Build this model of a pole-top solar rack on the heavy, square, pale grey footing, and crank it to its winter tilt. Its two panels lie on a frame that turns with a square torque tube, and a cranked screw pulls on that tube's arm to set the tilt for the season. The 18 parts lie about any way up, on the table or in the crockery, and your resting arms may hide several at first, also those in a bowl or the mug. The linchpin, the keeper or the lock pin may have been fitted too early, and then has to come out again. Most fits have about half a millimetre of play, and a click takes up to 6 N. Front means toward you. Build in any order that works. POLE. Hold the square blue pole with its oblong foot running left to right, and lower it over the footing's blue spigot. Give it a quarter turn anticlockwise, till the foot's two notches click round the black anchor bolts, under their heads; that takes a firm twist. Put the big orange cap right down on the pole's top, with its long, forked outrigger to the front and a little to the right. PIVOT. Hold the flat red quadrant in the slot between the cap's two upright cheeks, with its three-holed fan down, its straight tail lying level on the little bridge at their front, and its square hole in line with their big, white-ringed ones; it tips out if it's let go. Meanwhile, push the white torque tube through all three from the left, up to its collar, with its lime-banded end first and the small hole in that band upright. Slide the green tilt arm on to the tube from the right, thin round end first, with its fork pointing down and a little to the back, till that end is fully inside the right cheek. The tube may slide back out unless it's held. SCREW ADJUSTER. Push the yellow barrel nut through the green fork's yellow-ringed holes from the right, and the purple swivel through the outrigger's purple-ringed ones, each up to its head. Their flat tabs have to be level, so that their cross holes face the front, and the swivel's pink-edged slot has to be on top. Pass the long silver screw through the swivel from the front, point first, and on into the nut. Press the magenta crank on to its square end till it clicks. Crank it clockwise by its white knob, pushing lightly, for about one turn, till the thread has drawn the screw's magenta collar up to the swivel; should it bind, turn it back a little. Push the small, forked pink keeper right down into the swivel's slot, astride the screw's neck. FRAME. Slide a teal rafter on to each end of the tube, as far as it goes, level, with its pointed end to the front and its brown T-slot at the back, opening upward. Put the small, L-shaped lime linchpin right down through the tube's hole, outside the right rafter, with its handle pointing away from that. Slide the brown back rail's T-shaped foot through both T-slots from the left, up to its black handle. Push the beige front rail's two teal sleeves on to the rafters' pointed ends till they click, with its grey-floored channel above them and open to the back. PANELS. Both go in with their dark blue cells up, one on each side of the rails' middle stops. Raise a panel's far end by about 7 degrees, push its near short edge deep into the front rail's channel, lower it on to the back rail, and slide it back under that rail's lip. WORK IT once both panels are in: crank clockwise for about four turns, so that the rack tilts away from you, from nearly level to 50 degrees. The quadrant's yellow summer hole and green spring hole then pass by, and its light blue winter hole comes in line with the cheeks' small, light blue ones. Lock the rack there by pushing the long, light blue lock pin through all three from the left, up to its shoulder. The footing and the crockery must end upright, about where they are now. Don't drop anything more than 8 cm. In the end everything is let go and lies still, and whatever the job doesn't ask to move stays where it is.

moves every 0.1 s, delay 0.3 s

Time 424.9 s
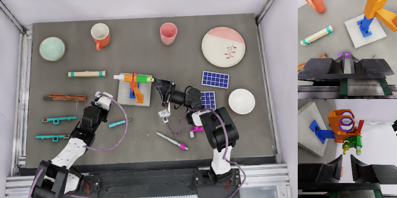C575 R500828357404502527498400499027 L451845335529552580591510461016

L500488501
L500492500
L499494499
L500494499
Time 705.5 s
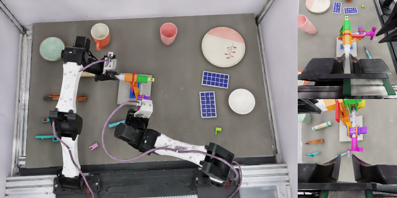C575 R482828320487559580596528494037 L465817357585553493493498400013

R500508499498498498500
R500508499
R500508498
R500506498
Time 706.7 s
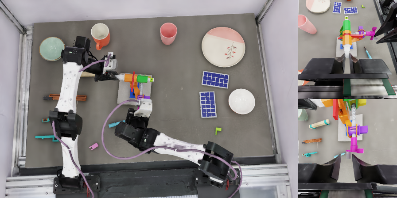C575 R482831320487561579596526495031 L465817357585553493493498400013

R500498500501501500487
R500499501501501500487
hold
hold
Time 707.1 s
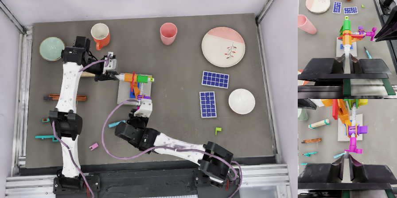C575 R482831320487561579596526495014 L465817357585553493493498400013

hold
R500498501
R500498501
R500498501
R500498501
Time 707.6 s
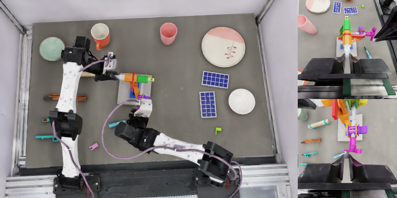C575 R482832320488560579597526495014 L465817357585553493493498400013

R500498501
R500498501
R500498501
R500498500
hold
R500498500
R499496502500500499490
R498494502
R496489501
R494485499500499499490
R497482500
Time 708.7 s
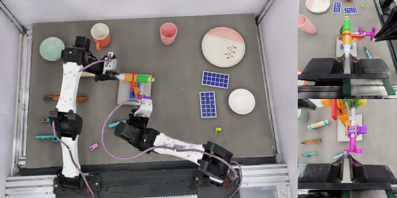C575 R482832320488560579597525495014 L465817357585553493493498400013

R501481502
R504481502
R506480502
R509479500
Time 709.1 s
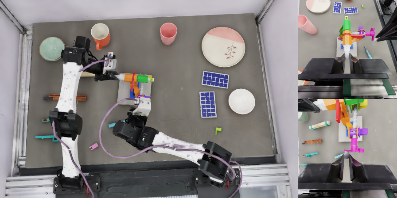C575 R481828320489561579597524495014 L465817357585553493493498400013

R512478499501499502490
R514479499
R516481499
R517488500
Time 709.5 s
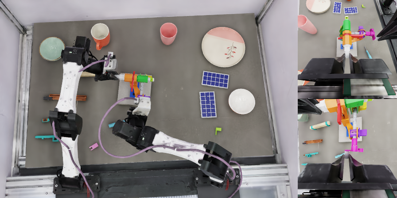C575 R482826320489561579597524495014 L465817357585553493493498400013

R515495500
R512496500
R509497500
R507497501
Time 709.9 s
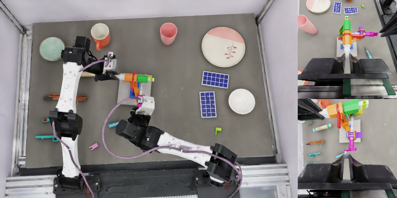C575 R485822320488560579596526494014 L465817357585553493493498400013

R507497501
R507497501
R507497501
R506497501
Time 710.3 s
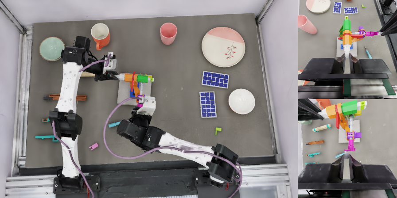C575 R485822320488560579596526494014 L465817357585553493493498400013

R503498501
hold
hold
R499499501
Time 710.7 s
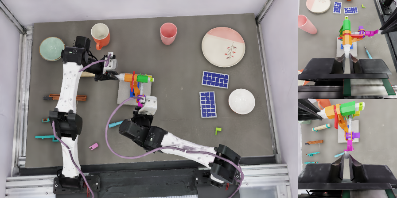C575 R487821320488561579597525495014 L465817357585553493493498400013

R498499501
R498499501
hold
hold
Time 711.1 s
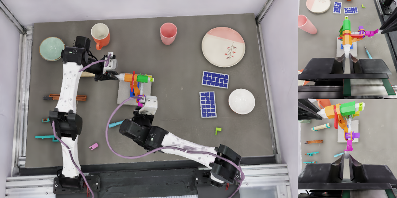C575 R487821320488561579597525496014 L465817357585553493493498400013

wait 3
R503498500
R508498499500501502490
R511500499
R513502500
R510502500
R507505500
R507508500
R508510499
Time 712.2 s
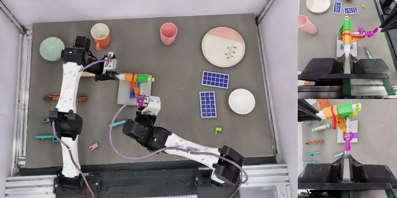C575 R490821320487560579596527496014 L465817357585553493493498400013

R509512499499500497490
R510513499498501496490
R509513499498501495490
R509513499498500494490
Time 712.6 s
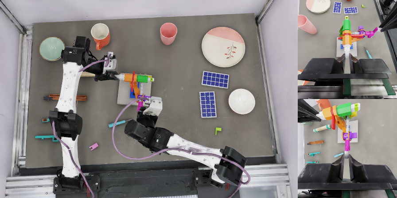C575 R490821320485559579595530496014 L465817357585553493493498400013

R510513499498500494490
R510512499498501494490
R509512499498501494490
R509512499498501494490
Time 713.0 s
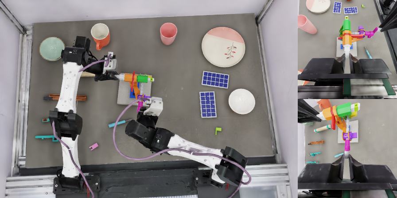C575 R490822320485559580595531496014 L465817357585553493493498400013

R509512499498500494490
R509512499498500494490
R509512499498500494490
R508511499498500495490
R508511499498500495490
R508511499498500495490
R507511499498500495490
R507511499498500495490
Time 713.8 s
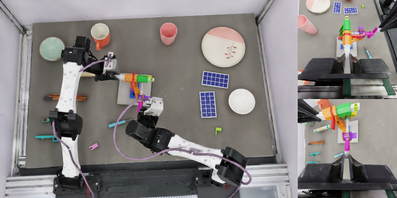C575 R490822320485559580595531496014 L465817357585553493493498400013

R507510499498500495490
R507511499498500495490
R507511499498500495490
R507510499498500495490
R507510499498500495490
R507510499498500495490
R507510499498500495490
R507510499498500495490
R502508498498500494490
R498506497498500494490
R494503497498500494490
R490501498498500494490
R485499498499500496490
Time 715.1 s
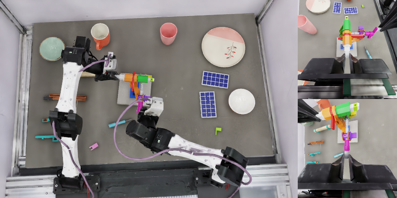C575 R491822320485559580595530496014 L465817357585553493493498400013

R480498498
R476500498500500501490
R472501499500500504490
R469505499501500506490
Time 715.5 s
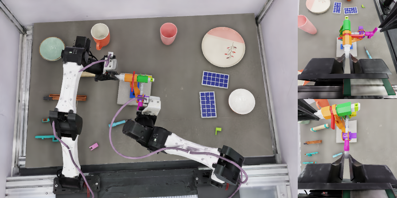C575 R490822320489561579597523495014 L465817357585553493493498400013

R467509500500499507490
R469513500500499507490
R473515499499499506490
R480513499499499504490
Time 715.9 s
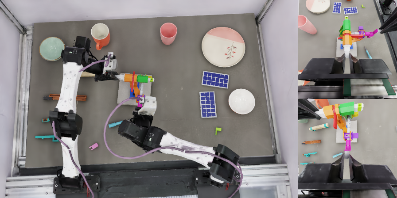C575 R486822320490560579597522495014 L465817357585553493493498400013

R487510497
R491508496
R492507496499499503490
R493508496
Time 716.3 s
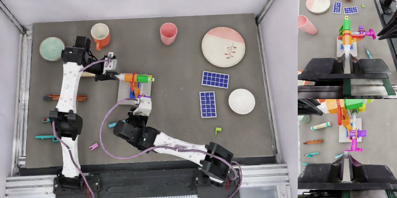C575 R482827320489560579597524495014 L465817357585553493493499400013

R492505496
R492505496
R492502496
R492501496
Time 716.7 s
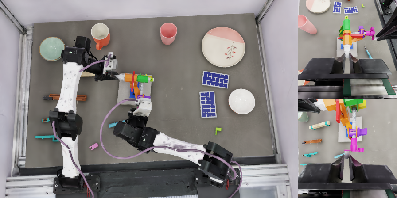C575 R482829320489560579597524495014 L465817357585553493493498400013

R492500495
R491500496
R492500496
R492500496
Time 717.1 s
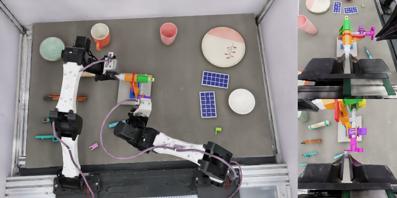C575 R482830320489560579597524495014 L465817357585553493493498400013

R492499496
R493498497
R494498498
R495498498
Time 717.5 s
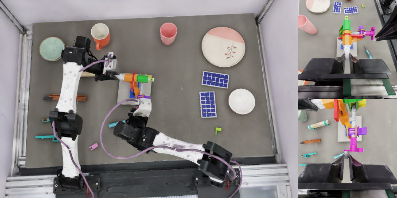C575 R482830320489560579597524495014 L465817357585553493493498400013

R495498499
R496499499
R497499499
R497499499
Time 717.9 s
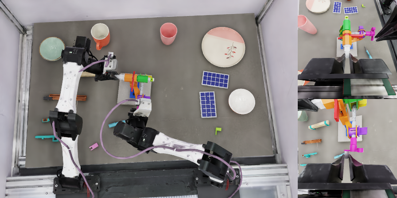C575 R482830320489560579597525495014 L465817357585553493493498400013

R497499499
R498499499
R498499499
R498499499
R498498499
R498499499
R498499499
R498499499
R498499499
R499499499
R499499500
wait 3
R498500500
R497502500
R497502500500500499490
R498502500
R498500500
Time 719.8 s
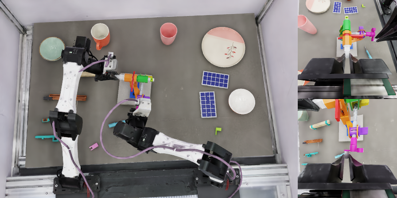C575 R481830320488561578596526495014 L465817357584553493493498400013

R498499500
R498499500
R498499500
R498499500
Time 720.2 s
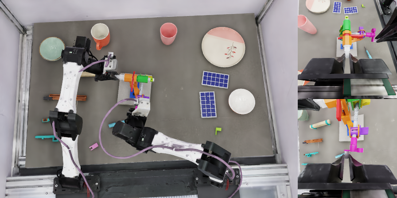C575 R480830320488561578597525495014 L465817357584553493493498400013

R498499500
R498499500
R498499500
R498499501
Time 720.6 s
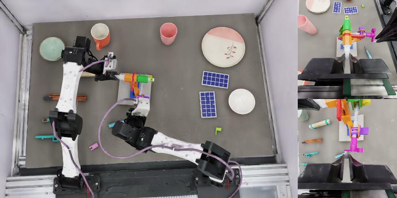C575 R480830320489561578597525495014 L465817357585553493493498400013

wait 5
R501497503501501500490
R503494506500502500490
R503491507
R503487507
R503484507
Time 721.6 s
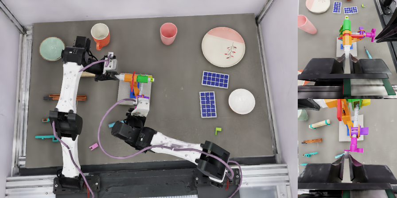C575 R480830320489561578597524495014 L465817357585553493493498400013

R505482507
R507482506
R509482506
R512481506502502502490
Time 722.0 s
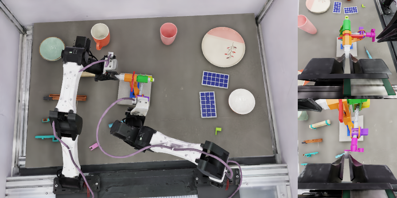C575 R480828320490562578597523495014 L465817357584553493493498400013

R514480506502502502490
R517480506502502502490
R519479505502502502490
R520481505502502502490
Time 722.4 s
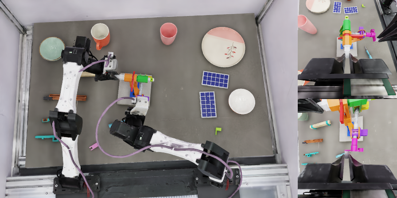C575 R480827320490562578597523495014 L465817357584553493493498400013

R519485504
R517489504
R516491504
R516492505
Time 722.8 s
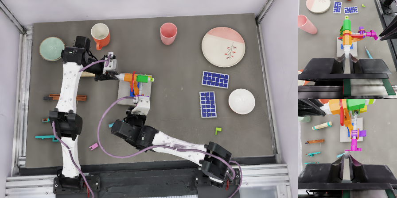C575 R481824320488561578597525495014 L465817357584553493493499400013

R516491505
R516491505
R514492503
R511495503
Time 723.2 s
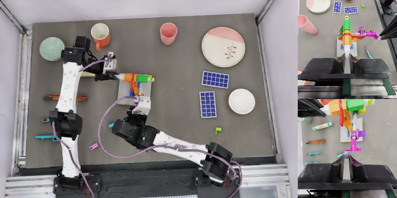C575 R481823320488561578597525495014 L465817357584553493493499400013

R507499503
R504500503
R503500503
R503500503
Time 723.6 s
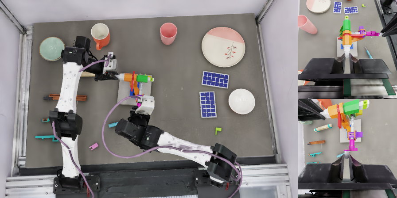C575 R484821320488561578596527494014 L465817357585553494493499400013

R502500502
R502500502
R502500502
R502500501
